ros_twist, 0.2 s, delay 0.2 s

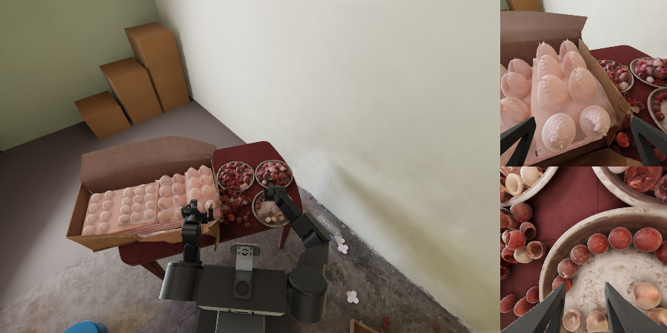R 556 -88 74, 25 34 -91, 27 -93 -27, 41. L 364 247 284, 93 2 -36, 3 -100 1, 99. Camera -110 -20 1204, 63 4 -78, 7 -100 1

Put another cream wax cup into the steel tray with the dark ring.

right_twist: {linear: {x: -0.017, y: 0.120, z: 0.002}, angular: {x: 0.11, y: 0.23, z: -0.68}}
right_gripper: {position: 0.042}
left_twist: {linear: {x: 0.000, y: 0.000, z: 0.000}, angular: {x: 0.00, y: 0.00, z: 0.00}}
left_gripper: {position: 0.099}
